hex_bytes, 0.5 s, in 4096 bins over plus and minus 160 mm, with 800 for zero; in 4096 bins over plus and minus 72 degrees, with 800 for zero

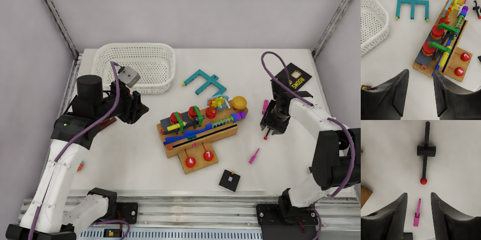R 329 894 479, 10 96 28, 88 4 -47, 37. L -123 664 443, 64 42 64, 73 -7 -68, 37. Camera 958, -1 86 50, 100 1 0

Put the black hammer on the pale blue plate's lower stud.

7FD7FA7FE7FD8027FC94D800800800800800800959
